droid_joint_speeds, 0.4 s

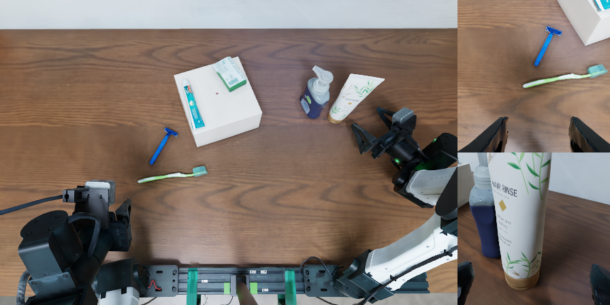R joints -34 116 37 57 -67 -21, 395 -337 89, 83 54 -16, 55 -84 1, 79. L joints 11 22 44 -67 10 10, 153 251 210, 72 -2 -70, -4 -100 0, 45. Camera 65 33 788, 32 0 -95, 0 -100 0

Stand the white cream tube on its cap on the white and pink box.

[0.00, -0.01, -0.01, 0.00, 0.00, 0.00, 0.14, 0.00, 0.00, 0.00, 0.00, 0.00, 0.00, 0.50]
